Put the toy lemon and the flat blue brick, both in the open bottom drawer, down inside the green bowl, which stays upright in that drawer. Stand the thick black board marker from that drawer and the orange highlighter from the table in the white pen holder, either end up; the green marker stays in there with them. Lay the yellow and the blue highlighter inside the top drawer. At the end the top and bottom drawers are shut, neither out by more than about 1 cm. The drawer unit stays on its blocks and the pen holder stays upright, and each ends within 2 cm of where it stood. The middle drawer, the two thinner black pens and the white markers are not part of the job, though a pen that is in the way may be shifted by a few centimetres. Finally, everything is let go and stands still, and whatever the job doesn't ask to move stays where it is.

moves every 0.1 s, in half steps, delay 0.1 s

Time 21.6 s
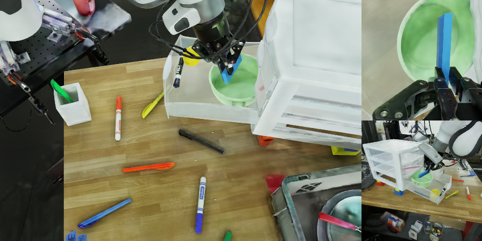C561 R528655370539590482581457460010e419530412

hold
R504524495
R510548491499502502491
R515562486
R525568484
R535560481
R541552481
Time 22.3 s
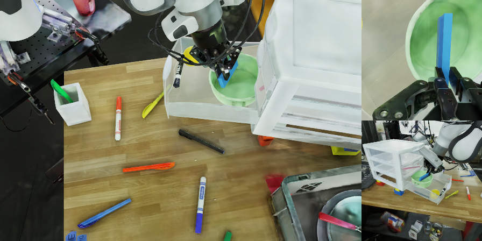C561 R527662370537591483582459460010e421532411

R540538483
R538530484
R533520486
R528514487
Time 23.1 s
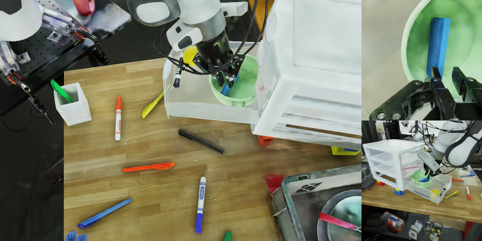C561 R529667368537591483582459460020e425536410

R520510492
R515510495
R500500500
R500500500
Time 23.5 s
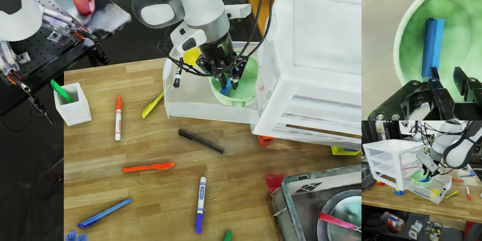C561 R532668368538591482582458460022e427538410

R497496501
R497496501
R496496501
R496496501
R496496501
R485474505
R478452509
R459426526501498509540
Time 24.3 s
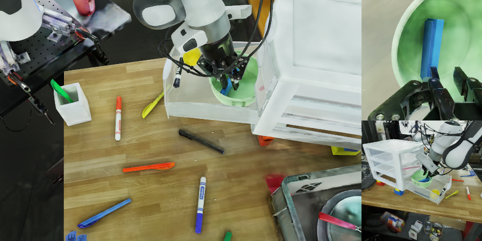C561 R532668368538591482582458460022e427538411

R440406544503498516540
R423424566503496533540
R415444584503494544536
R411470593505494551528
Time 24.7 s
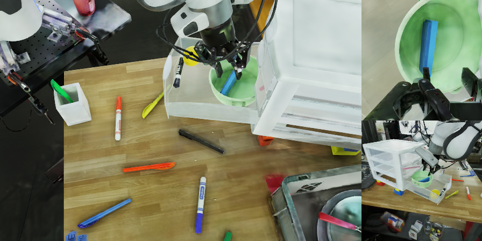C561 R529659371531593482585464461047e422532414

R409490595506494553519
R411500587507496551510
R422500576508498548500
R436498560507500539500
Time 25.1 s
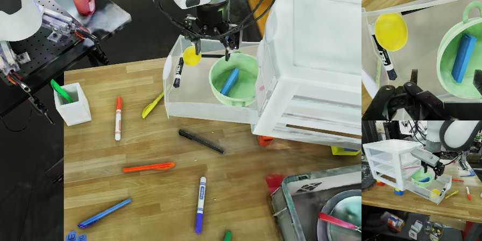C561 R519658384508598484592487463071e419528419

R448496551509502535500
R456498546509504533500
R463500544511504529500
R470502542512504526500
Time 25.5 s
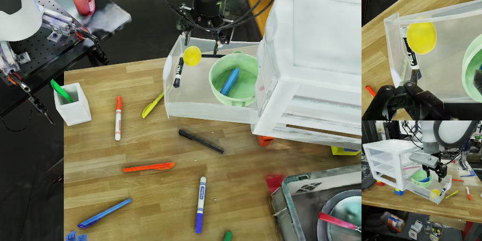C561 R512658390492599486592502462071e419528421

R478504537510504520500
R482504534512504521500
R484504533512504521500
R486504533513506524500
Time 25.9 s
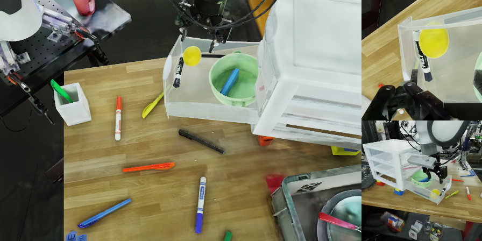C561 R509659393483598488591511460071e422530421

R489506536515506524500
R490506535515504522500
R493502531513502517500
R495500526510502512500
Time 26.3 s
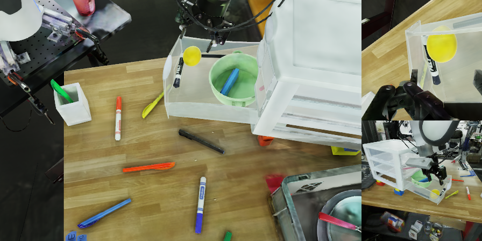C561 R508660396473596491588521458071e425533421

R494496523510500508500
R493494521510500508500
R490492522511500506500
R488492521509500505500
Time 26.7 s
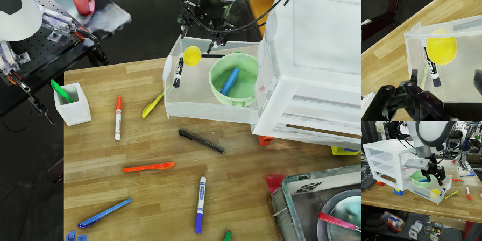C561 R508660396471595493587523457071e427534421

R492492516509498505500
R494494511506498502500
R497496503
R497498497
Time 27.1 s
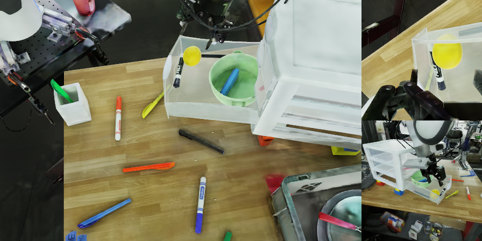C561 R508660399469595495587526458071e427535421

R495498496
R497498497
hold
hold
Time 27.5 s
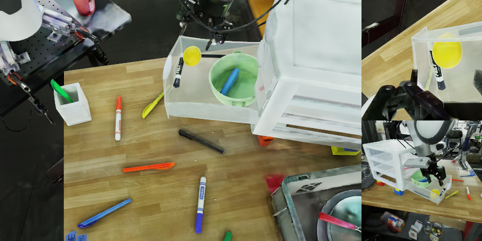C561 R507660398469595496587526458071e427535420

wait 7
R496502501
R496502501
R497510501511488498500
R501516503522476493500
R506540502527472489500
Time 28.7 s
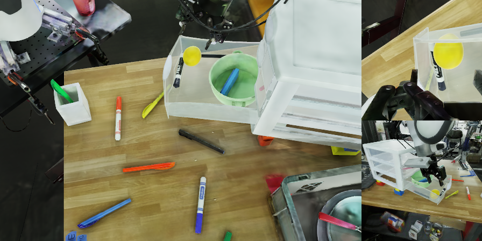C561 R507660399469595497588527461071e426534420

R509562499528472487500
R505576498519480490500
R504586501511488493500
R505576504506494496500
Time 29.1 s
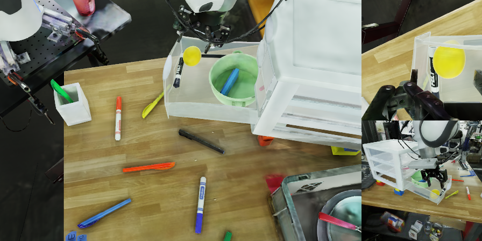C561 R506667398473596505593527476071e427536417

R509564505503496497500
R511548504
R513540500
R511538500
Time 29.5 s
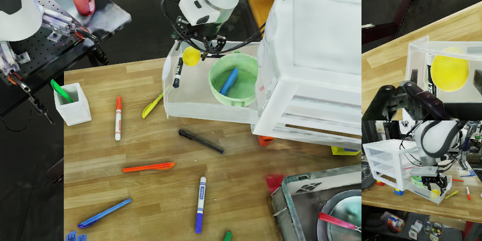C561 R505674399473596506593527477071e429538416

R511538500
R511534500
R511526500
R511522500
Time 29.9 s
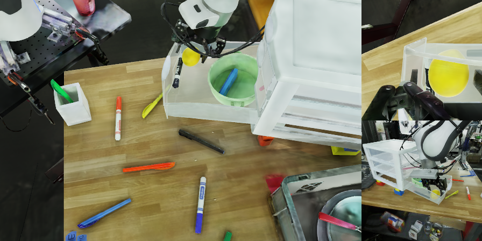C561 R505676400473596506593527477071e430539416

R511518498
R511516498501498498460
R511516498501498498460
R511516498501498498460
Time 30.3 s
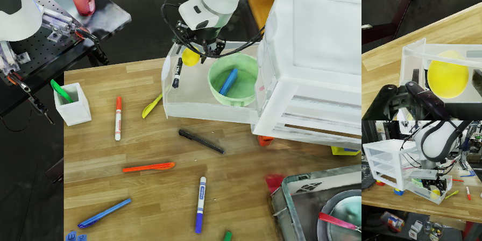C561 R505677400474596506593527477063e430539416

R510512497501498498460
R509506499501500498460
R510506497501500498460
R509506499501500498460
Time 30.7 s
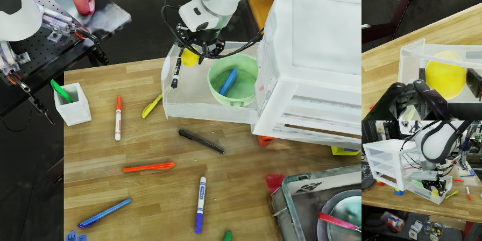C561 R506678400474596506594527478053e431540415

R507504498
R507504498
R504502499
hold
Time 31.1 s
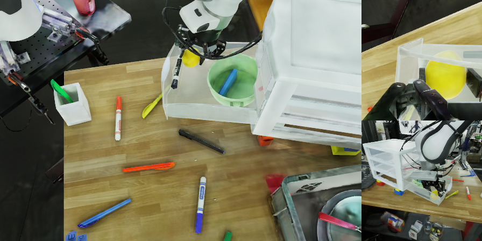C561 R506679399475597506594526478053e431541415

R500466500
R500430500
R501384498498496499490
R494346498497494501490
